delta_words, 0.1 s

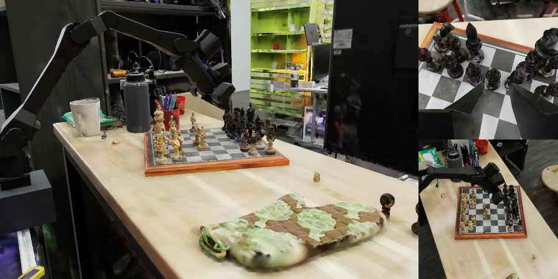R 43 200 1036, 57 77 30, 47 0 -88, 22. Camera 324, 0 28 96, 100 1 0

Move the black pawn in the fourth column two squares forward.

R left 1 tipnear 1 close 1
